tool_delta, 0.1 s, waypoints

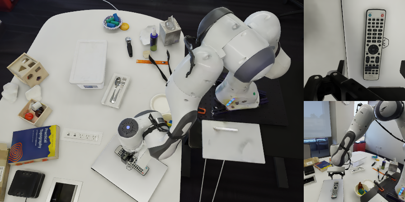R -74 1007 239, 1 100 0, -60 1 -80, 88. Camera 1176, 0 89 45, 100 -1 0

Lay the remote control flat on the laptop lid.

R499502503500500500500
